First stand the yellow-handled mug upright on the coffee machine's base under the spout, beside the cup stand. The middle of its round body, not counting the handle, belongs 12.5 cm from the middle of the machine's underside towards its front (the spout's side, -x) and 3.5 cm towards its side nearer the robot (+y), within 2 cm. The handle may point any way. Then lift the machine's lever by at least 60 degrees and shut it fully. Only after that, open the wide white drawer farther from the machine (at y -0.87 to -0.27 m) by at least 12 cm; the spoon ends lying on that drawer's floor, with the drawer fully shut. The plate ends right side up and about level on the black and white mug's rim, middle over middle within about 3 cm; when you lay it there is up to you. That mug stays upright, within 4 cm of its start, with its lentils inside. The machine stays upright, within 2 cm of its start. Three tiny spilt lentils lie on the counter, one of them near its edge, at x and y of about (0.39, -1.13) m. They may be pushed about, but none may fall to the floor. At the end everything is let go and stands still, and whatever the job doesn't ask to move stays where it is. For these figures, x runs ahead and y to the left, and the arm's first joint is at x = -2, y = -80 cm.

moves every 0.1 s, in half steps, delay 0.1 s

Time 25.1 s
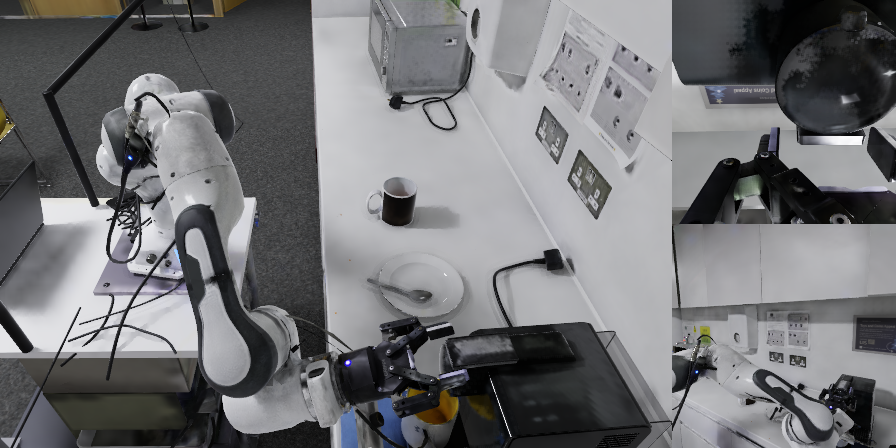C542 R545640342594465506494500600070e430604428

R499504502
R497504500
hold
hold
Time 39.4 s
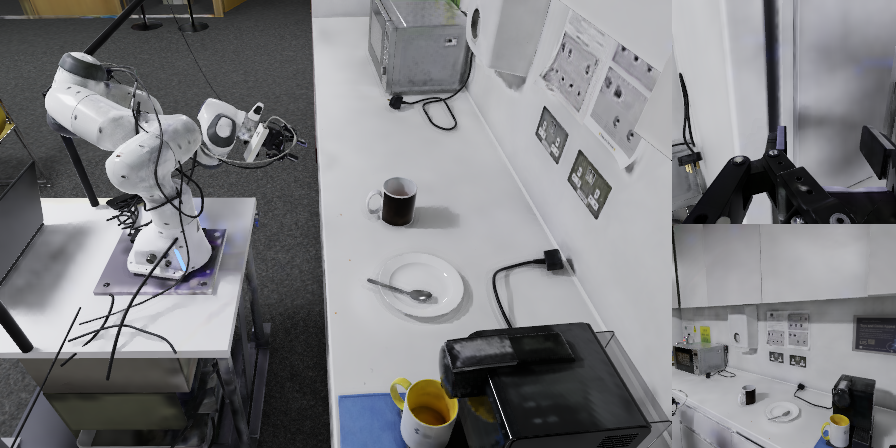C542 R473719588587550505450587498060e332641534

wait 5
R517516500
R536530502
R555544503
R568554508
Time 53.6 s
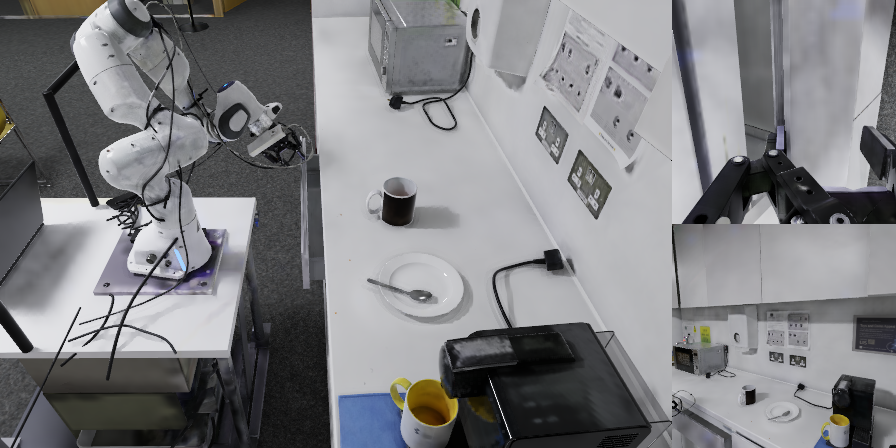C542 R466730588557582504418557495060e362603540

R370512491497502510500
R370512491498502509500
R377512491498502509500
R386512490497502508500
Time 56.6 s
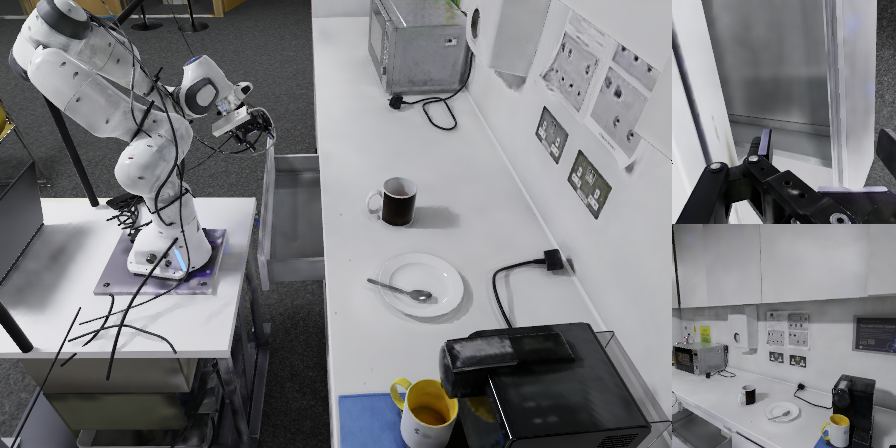C542 R447708583549587501414549513088e343597512

R575408354511556546500
R572416352512558544500
R569420352512558541500
R566426347510556537500
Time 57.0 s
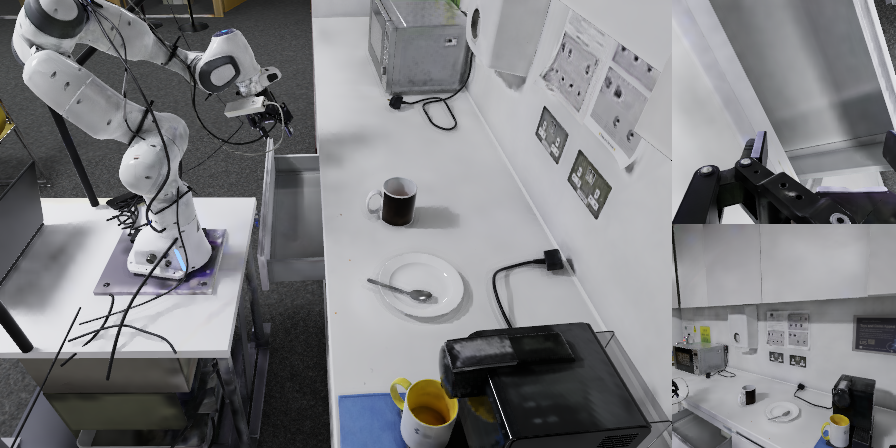C542 R461692565531595498414529543088e347590506

R566426343508554533500
R568426334506554529500
R566428330505556526500
R563434323507556525500
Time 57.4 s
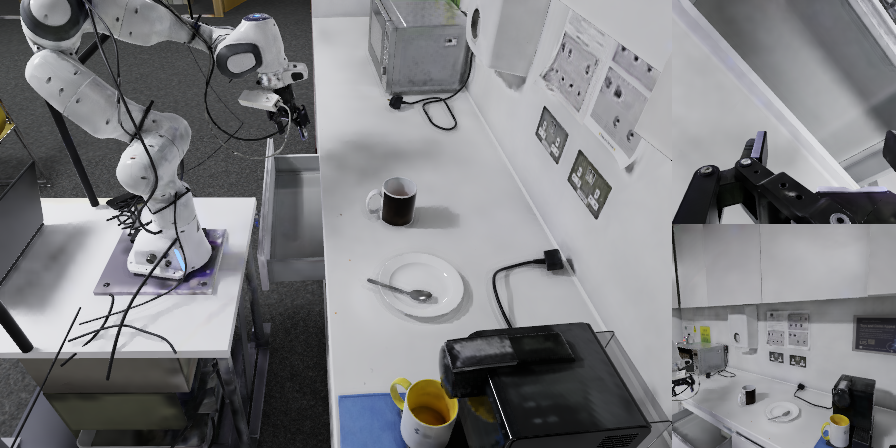C542 R474680543518598498427515567088e352587508

R560440318505554524500
R558448314505554524500
R555456314505552524500
R558470317506552522500
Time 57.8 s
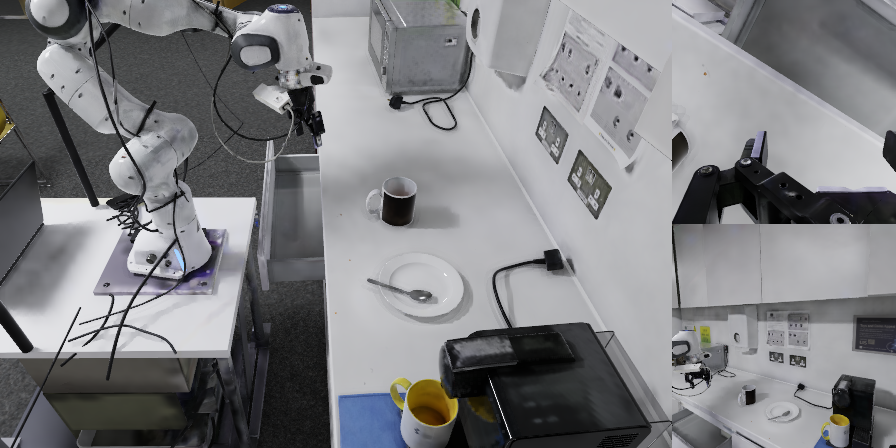C542 R486669517512599497448509585088e361584513

R563480320506550522500
R566494323507550520500
R570502328509550522500
R572512332509548522500
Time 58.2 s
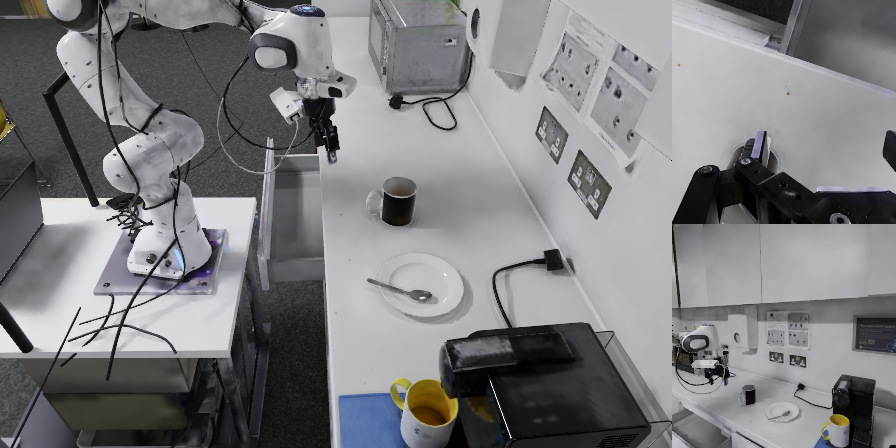C542 R498664490508600497469506595088e376579513

R577520335509548519500
R582530339508546516500
R588540341508544513500
R592546342506542512500
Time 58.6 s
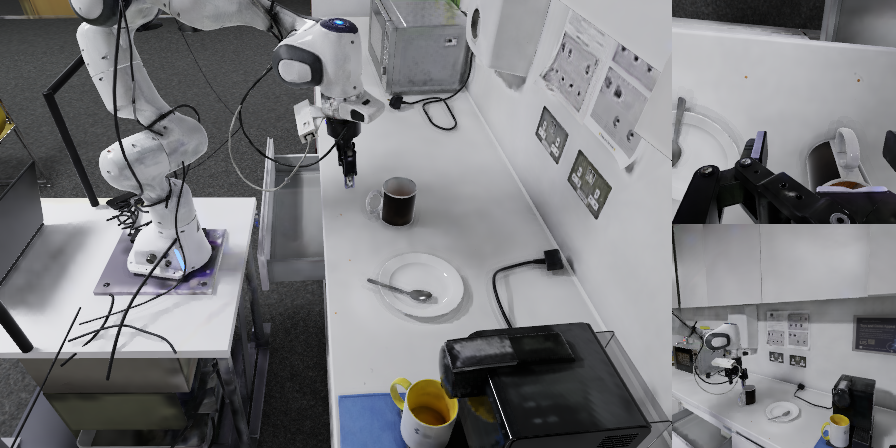C542 R510664465505600498490503599088e395573502

R594552343504542511500
R594556343506542509500
R595558341506540509500
R589558349506538509500
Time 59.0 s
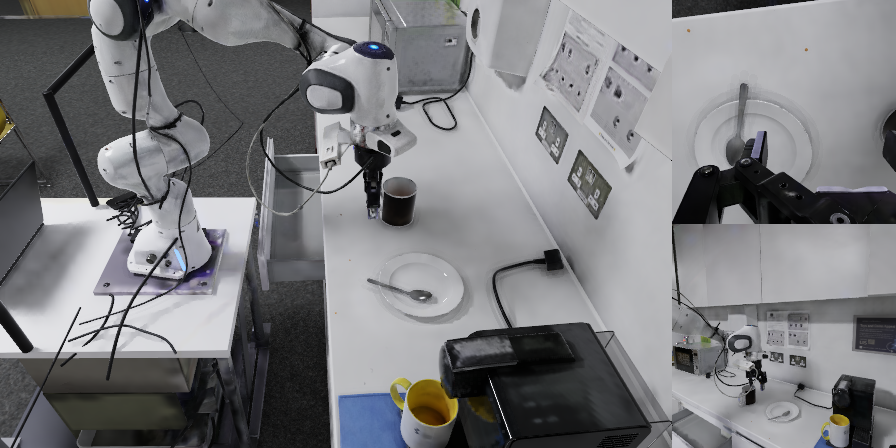C542 R524667442504600498509502600088e412573484

R584558359506536509500
R565554389504530511500
R546548417504524511500
R519540454503516512500
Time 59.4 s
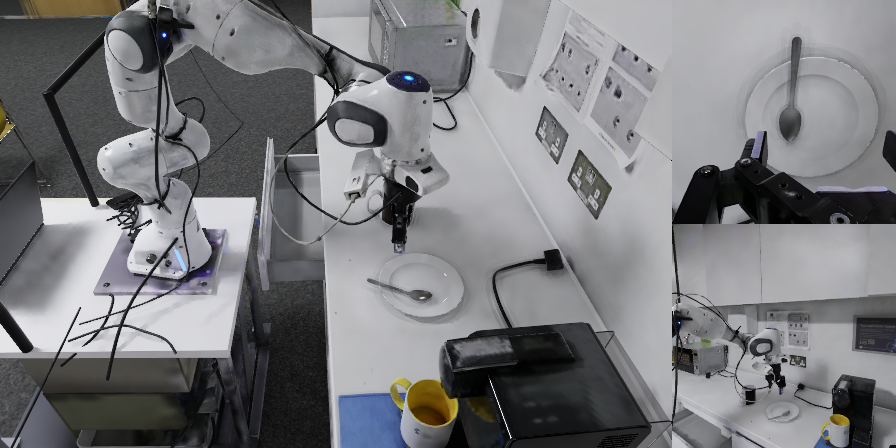C542 R537671423506600500524499597088e423577468

R500534480502510514500
R484528495499506514500
R477528501498504516500
R473528503498504516500
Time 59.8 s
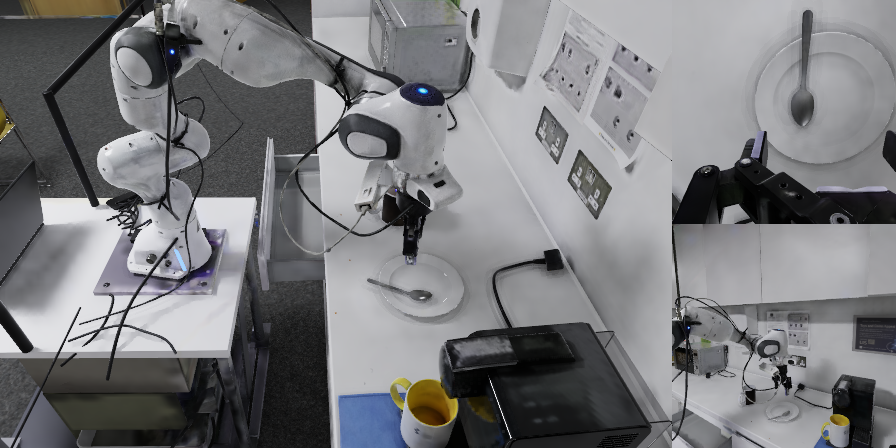C542 R541671421506600501526497597088e427580463

R472530501498504516500
R478528499499504512500
R487522498500502507500
R492514497
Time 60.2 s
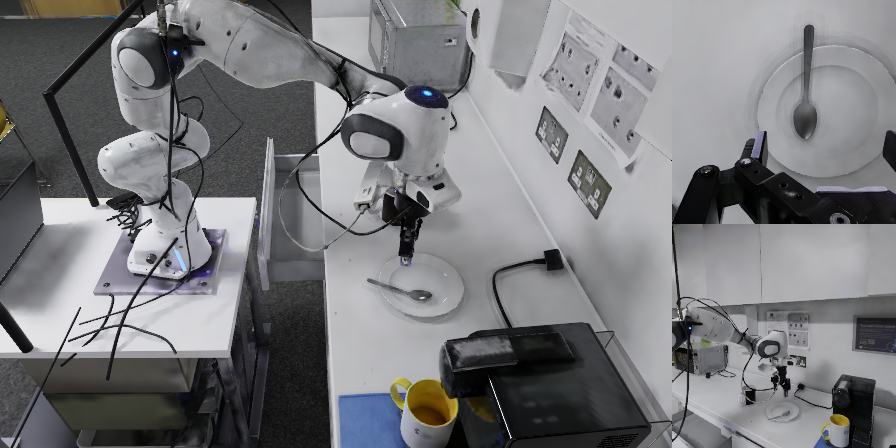C542 R538674421500600500528500596088e428580463

R496504499
hold
R499496502
R499494502
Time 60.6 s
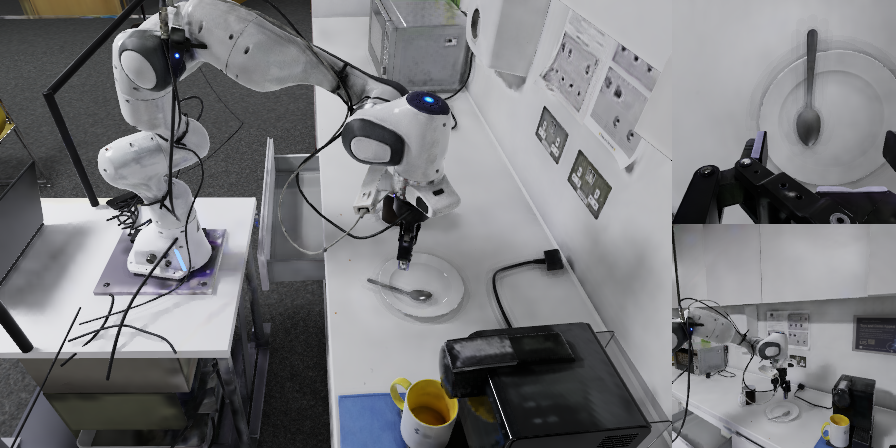C542 R537675421500600500528500596088e428580463

R500494500
R500496500
R497496500
hold
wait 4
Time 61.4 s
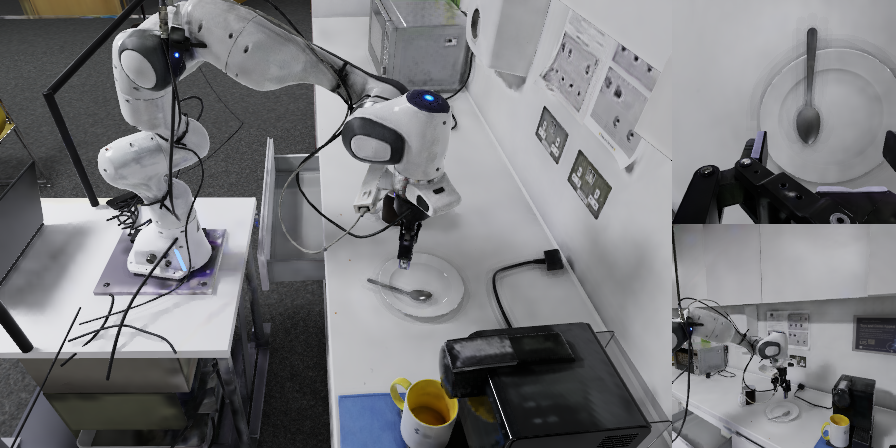C542 R537675421500600500528500596088e428580463

hold
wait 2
R497524500500500500460
R497548500500500500460
R499584502500500500460
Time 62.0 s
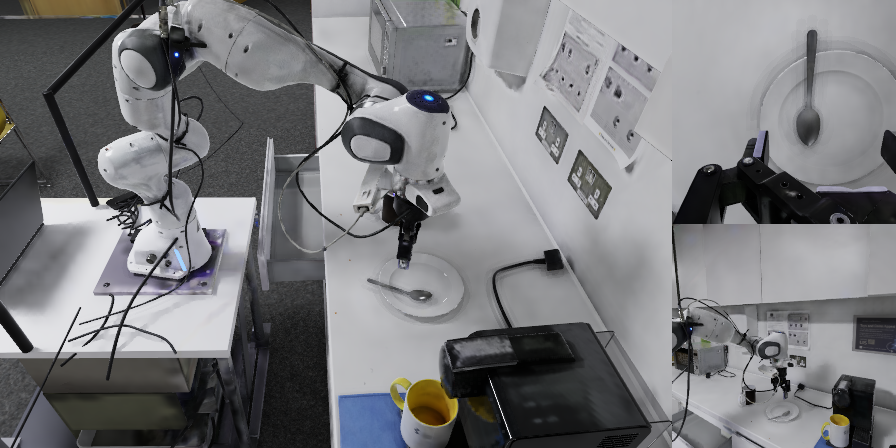C542 R536676421499600501528500596076e429580463

R506612499500500497460
R511622498498498496460
R515620496498500496463
R518600496498500496473
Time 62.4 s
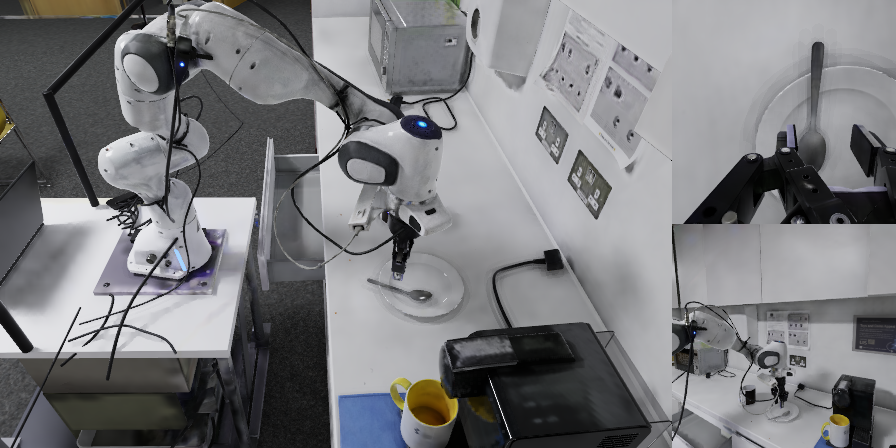C542 R534691422498600501527500596037e431582461

R518578496498500496483
R519558494498500496492
R519544494
R519530494496502495500
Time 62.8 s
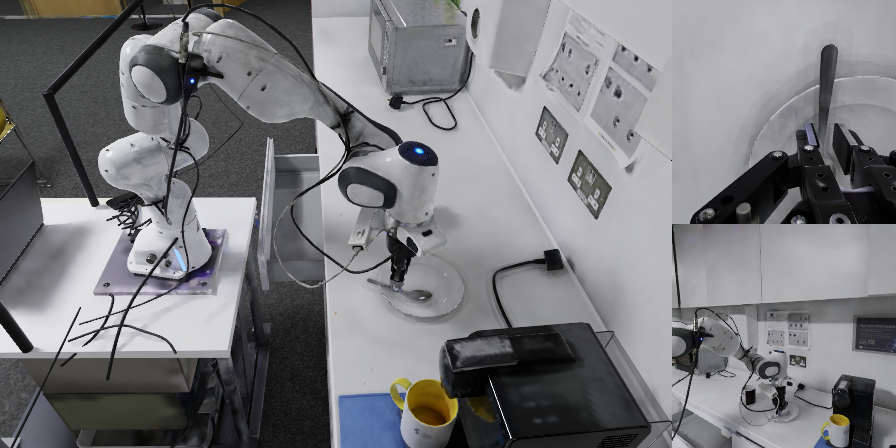C542 R534700422497600501527499596020e433584458

R518520496496502495500
R518514496496502495500
R517512497
R517512497
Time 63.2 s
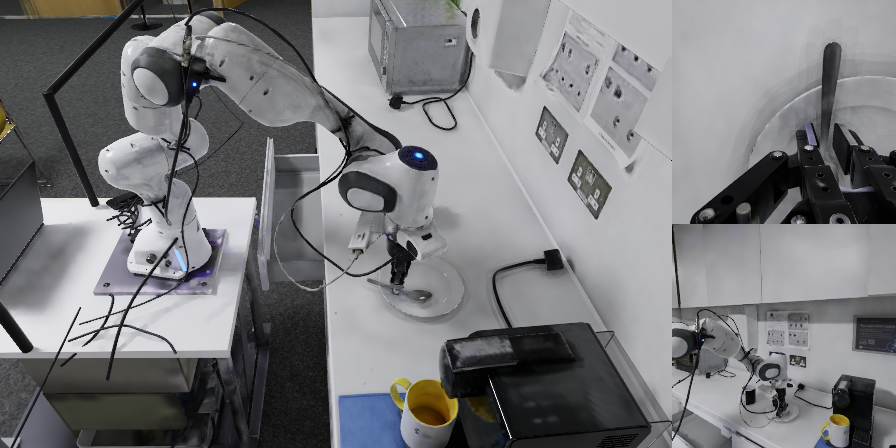C542 R535701422498600501527500596020e434585458

R515512496
R512512497
R510510497
R507506498
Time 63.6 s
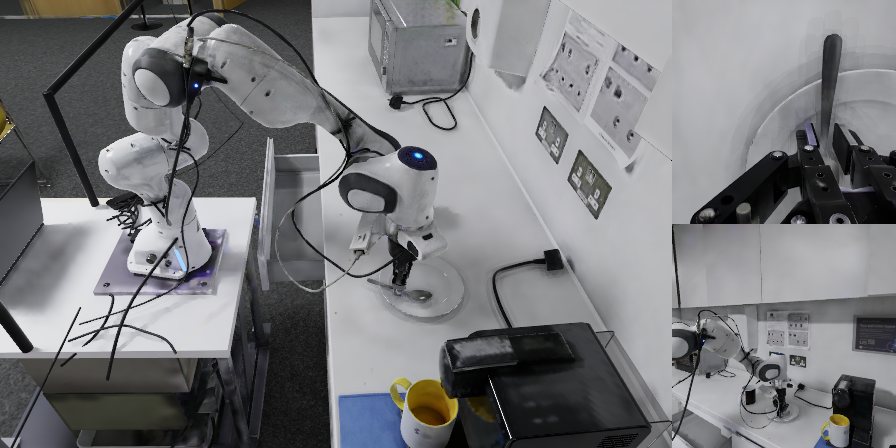C542 R536703421500600500528500596020e435585457

hold
hold
hold
R500502500502500501480
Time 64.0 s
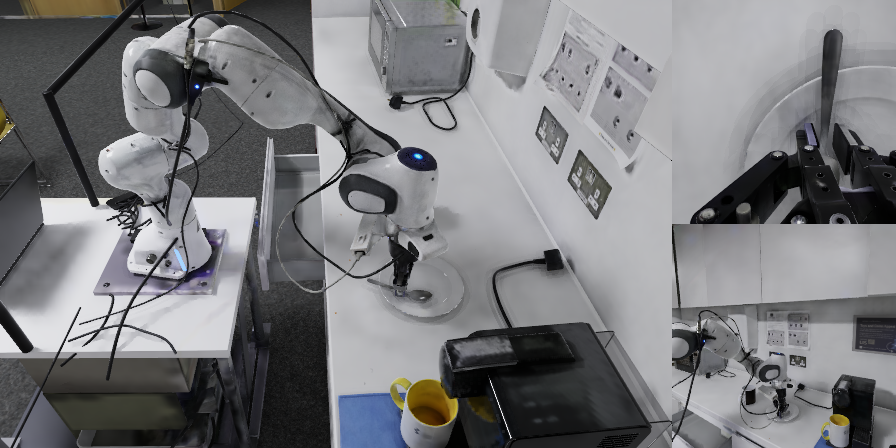C542 R537703421500600499528501596020e435586457

R498502499502500501480
R498502499502500501483
R500500500502500501491
R500500500502500501491
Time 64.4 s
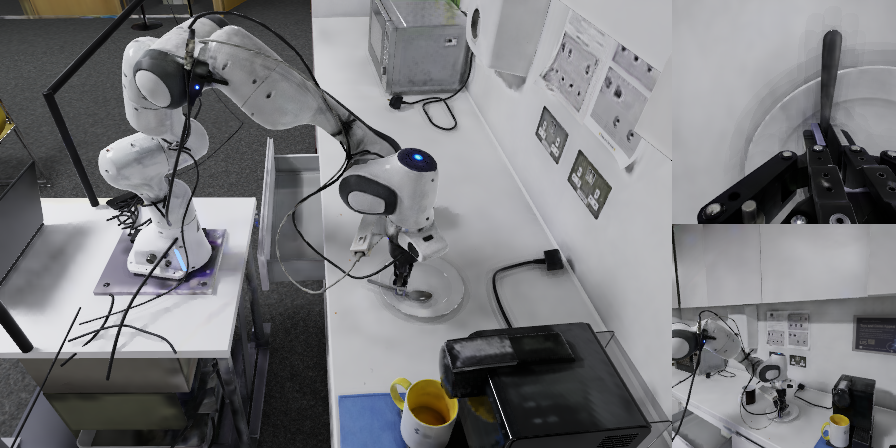C542 R537703421500600500528500596009e435586457

R499500502502500501491
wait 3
R499480502
R498462503
R499428502
R500396503
R480370530
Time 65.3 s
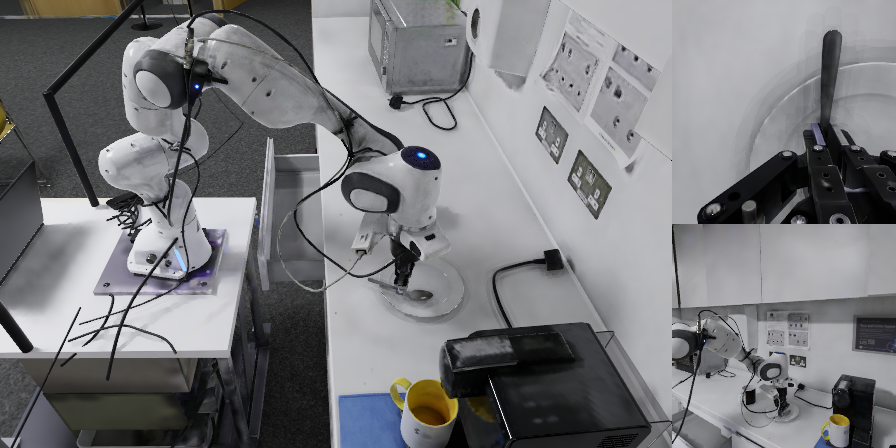C542 R537699420498600500529501596009e434584459

R460354555501502496491
R424376600501506496491
R389404634500510497491
R359438657498512499491
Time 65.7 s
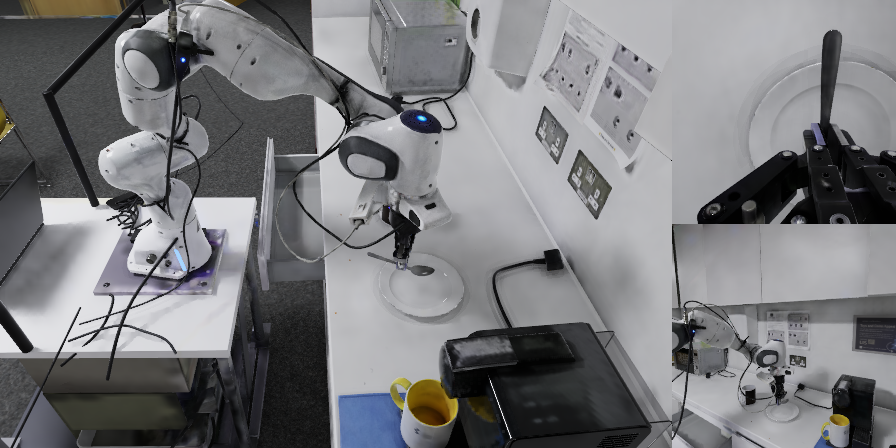C542 R533682428500600501531499595009e426579468

R342458664497516500491
R337468663496520499491
R337472661494522498491
R342478660492522497491
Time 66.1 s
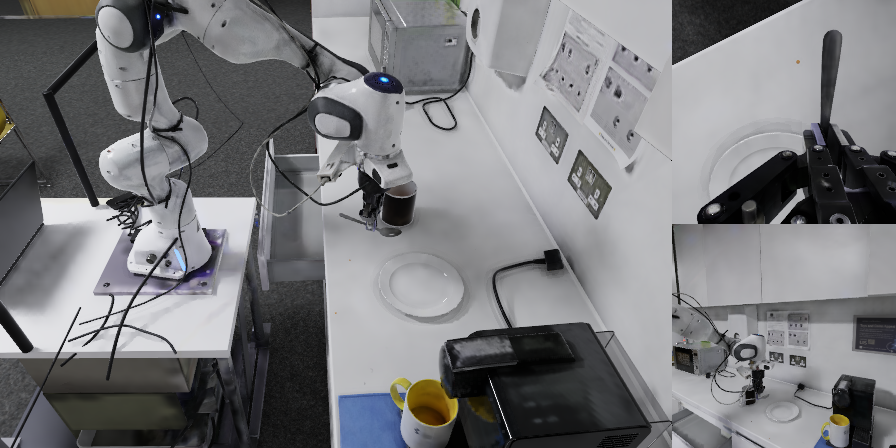C542 R516677453498600503537498593009e409572486

R347484660492522497491
R357492660494522495491
R366498662492522494491
R377506660492522494491
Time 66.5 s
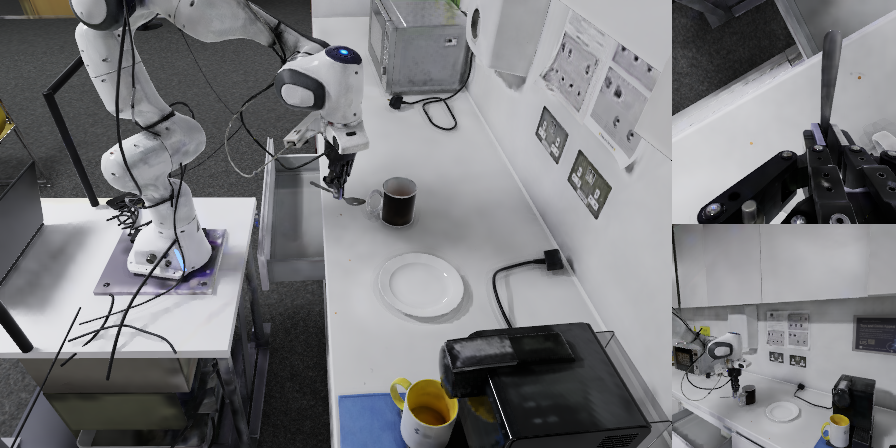C542 R498676479497600503545499589009e389573502

R387514660492522494491
R400522660492522494491
R410530660495522494491
R420534659495522494491
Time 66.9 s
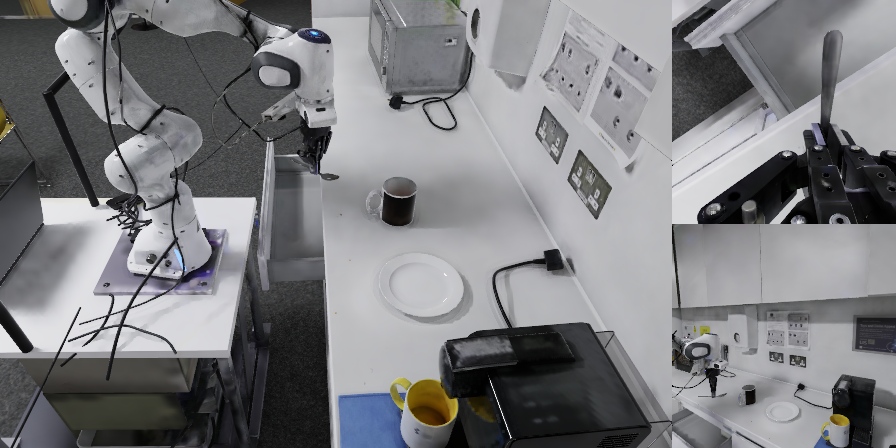C542 R485678507497600502552500585009e372579511

R428538658495522494491
R432540659496522495491
R438542658496522495491
R445548658498522496491
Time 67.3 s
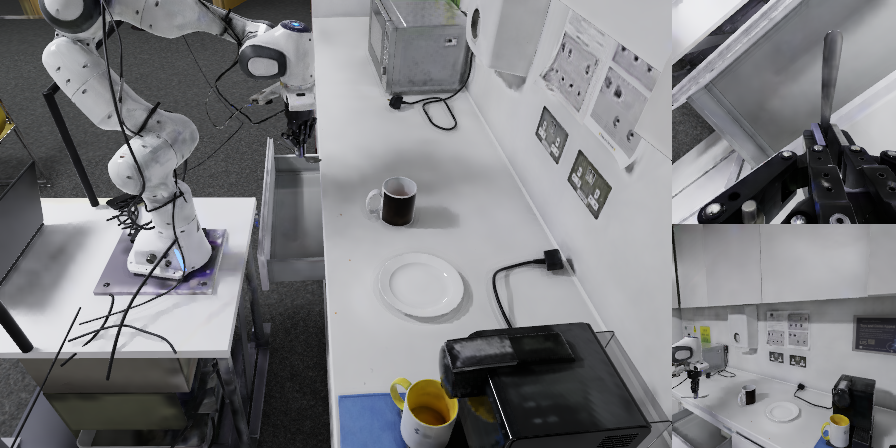C542 R473684533497600500559501581009e362584513

R454552660499520494491
R471578640499518494491
R483604621501516496491
R500628584502512497491
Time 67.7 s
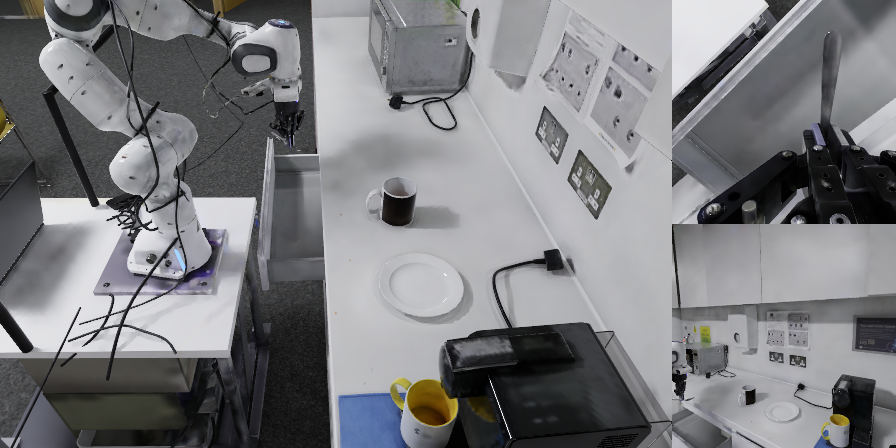C542 R465693556500600498564502577009e362585517

R512640554504510501491
R519618531506508502491
R519594521508508503491
R517554517508508503491
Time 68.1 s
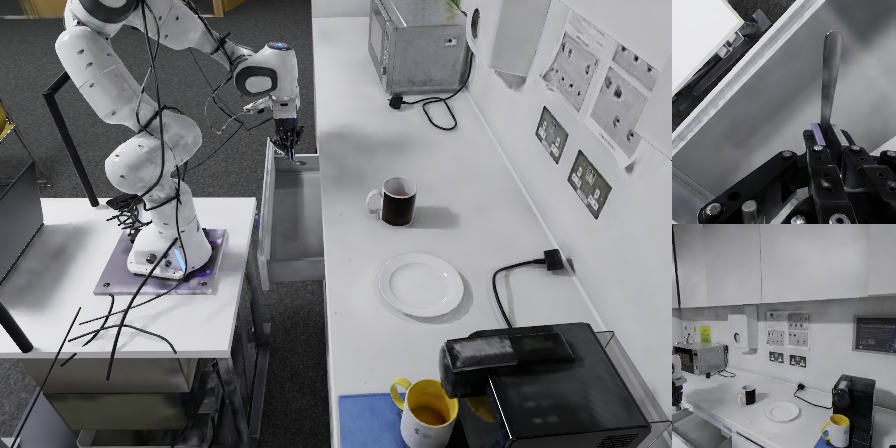C542 R465711562500600497565502576009e371584522

R513528512507506500491
R511514508506506499491
R510508503504504498491
R511510498502504497491
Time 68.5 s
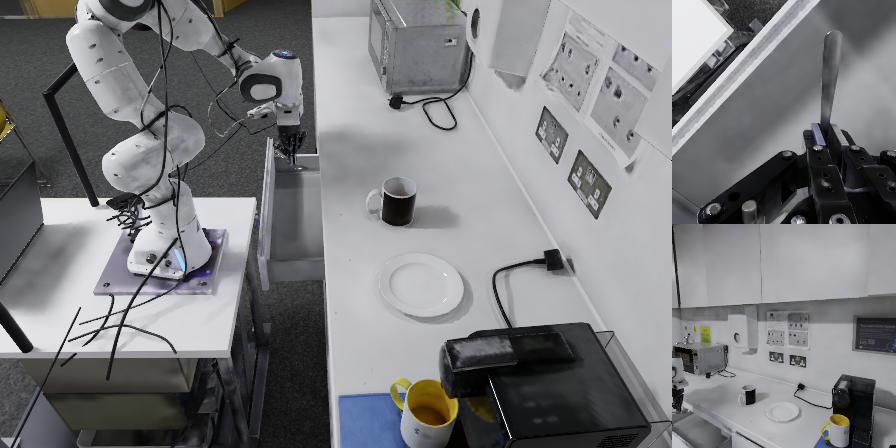C542 R465714565498600499565502576009e378582523

R511510496501504496491
R509510494
R508506493
R505504494
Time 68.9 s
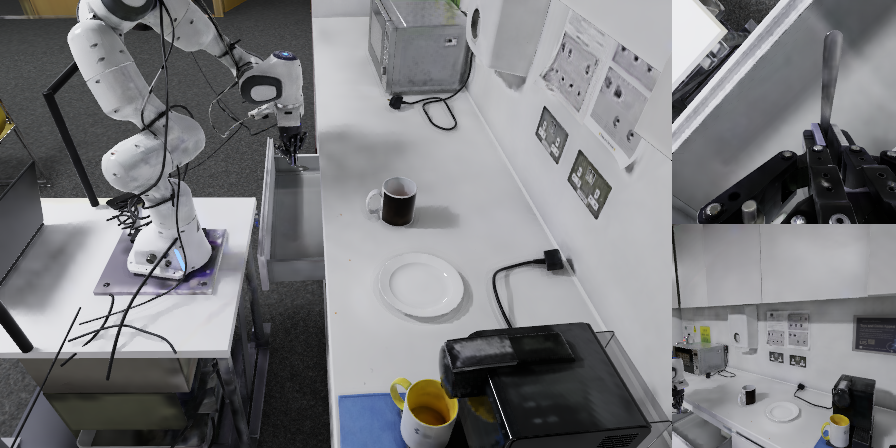C542 R466714565499600500567500575009e378582524

R502502494
R499502494
R499502494
R499500494
hold
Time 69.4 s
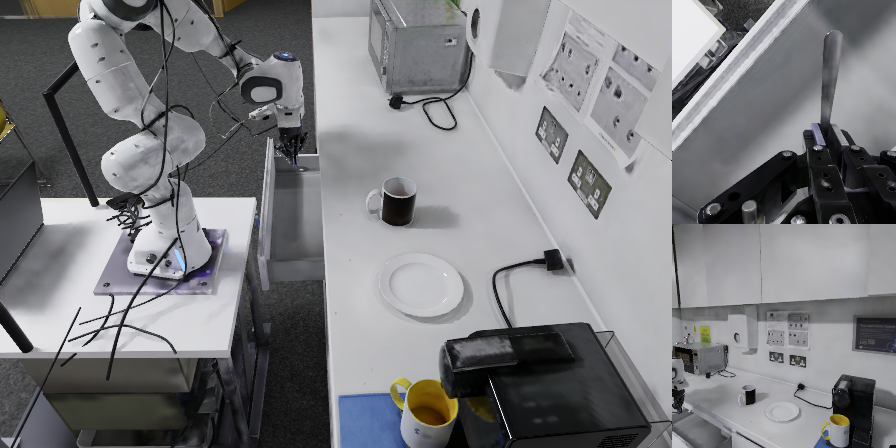C542 R467715564499600500567500574009e378583524

hold
hold
hold
hold
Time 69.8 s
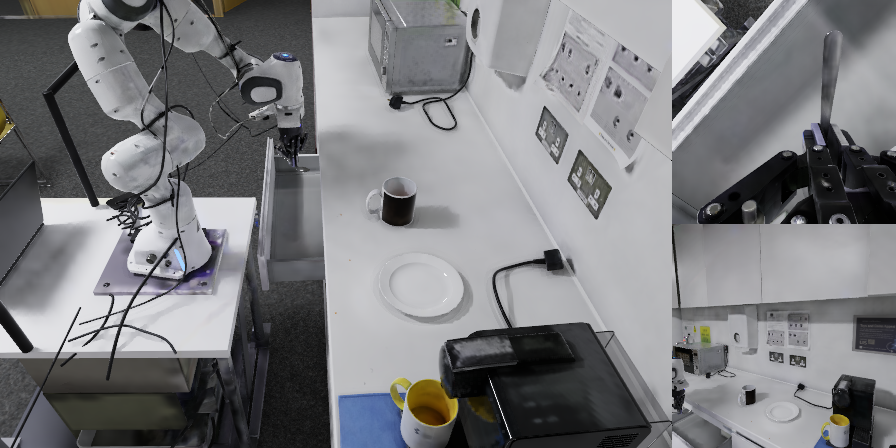C542 R467715564500600500567500574009e378583524

hold
hold
hold
hold
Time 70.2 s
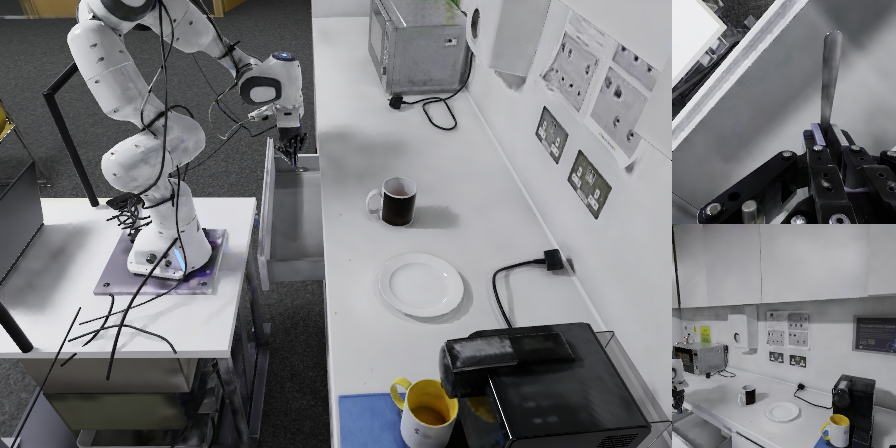C542 R467715564500600499567500575009e377583524

hold
hold
hold
hold
hold
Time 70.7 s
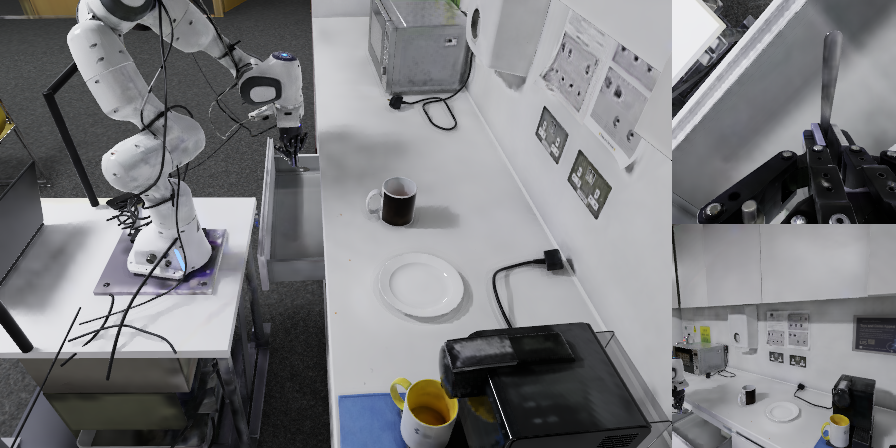C542 R467715564500600500567500574009e378583525

R499528502
R499556502
R502598501
R504628501
R506642502
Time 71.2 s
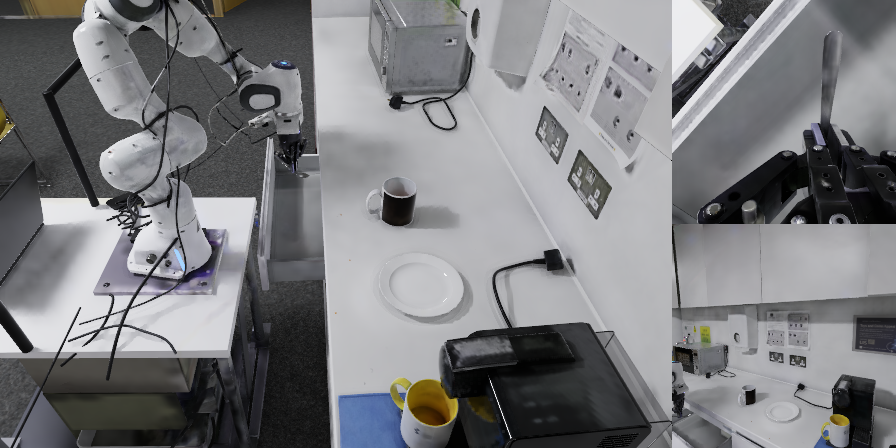C542 R466726563500600499567500574009e382586530

R510642507
R516620512
R518600516
R519578519
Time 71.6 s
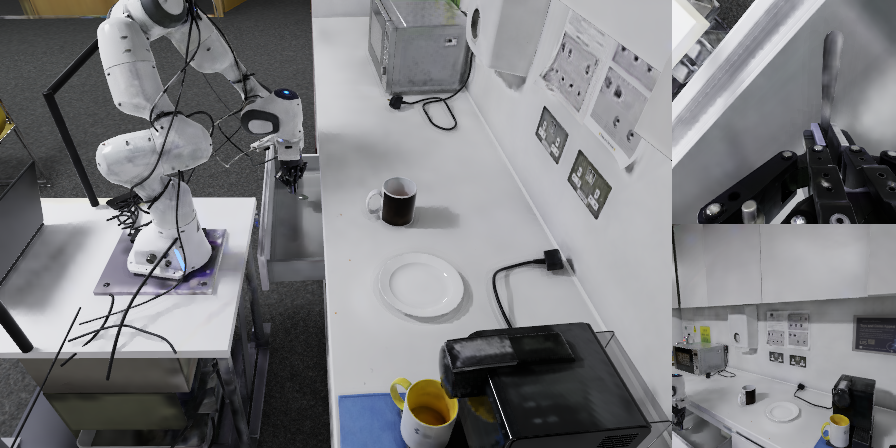C542 R465744561499600500567501574009e389594542

R516564522
R513540522
R513524522
R512510521
